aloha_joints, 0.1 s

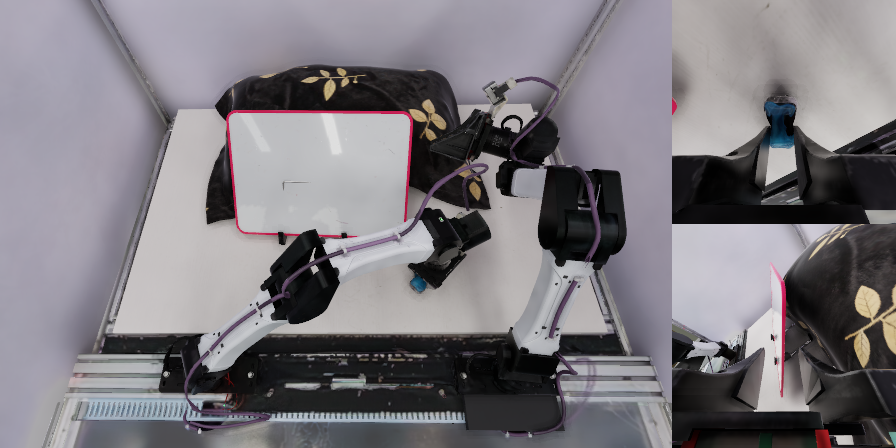R joints -7 121 69 71 -78 57, 451 -180 211, 31 95 8, 76 -20 -62, 45. L joints -67 143 126 -60 -6 -21, 208 -159 33, 20 -17 -97, -71 -71 -2, 27. Camera -111 13 855, 49 3 -87, 1 -100 -3
[-1.161, 2.494, 2.206, -1.039, -0.112, -0.359, 0.31, -0.115, 2.105, 1.201, 1.247, -1.353, 1.000, 0.53]

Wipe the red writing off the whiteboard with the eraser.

[-1.158, 2.504, 2.189, -1.031, -0.101, -0.356, 0.24, -0.115, 2.107, 1.199, 1.238, -1.348, 0.992, 0.53]
